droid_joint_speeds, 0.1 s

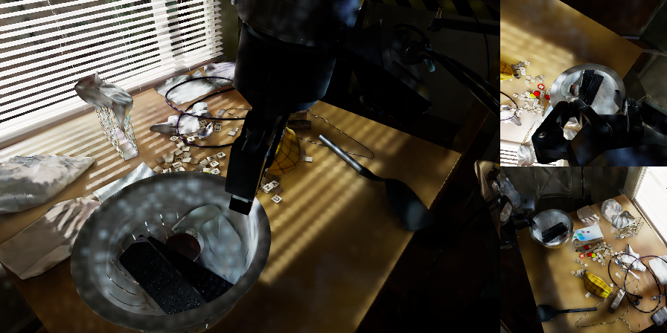R joints 12 2 10 -125 -3 138 27, 544 223 280, 18 5 -98, 2 100 6, 61. Camera 477 476 529, 19 -74 -65, -97 -26 1

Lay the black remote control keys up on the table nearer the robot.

[0.07, 0.47, -0.04, 0.39, -0.43, -0.02, 0.71, 0.30]
